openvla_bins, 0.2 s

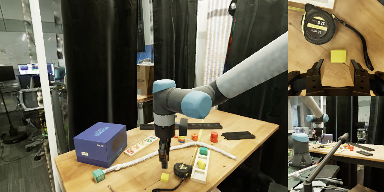R 81 243 614, 5 97 24, -28 25 -93, 39. Camera 466, -5 -97 -24

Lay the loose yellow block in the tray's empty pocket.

128 128 128 128 128 128 118
